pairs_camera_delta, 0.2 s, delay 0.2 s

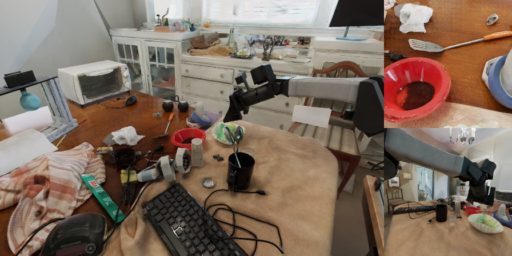R 149 -45 820, -83 28 49, 35 -43 83, 74. Camera 509, 0 -86 -51

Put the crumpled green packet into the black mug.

position x=-9 y=+34 z=+21 rotation rx=-0.3 ry=-5.6 rz=-3.6
